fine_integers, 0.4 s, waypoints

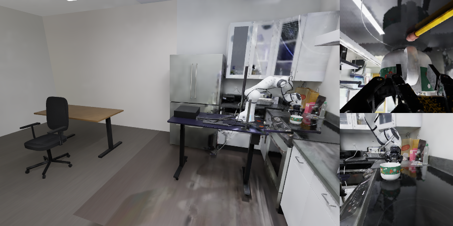R 544 145 64, -18 -79 -59, 98 -21 -1, 44. Camera -268 -2271 687, -32 91 -27, 94 33 0
54443,14453,6449,18594,15086,-9535,4358

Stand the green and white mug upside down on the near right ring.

53805,13765,4808,18882,15098,-9276,4377
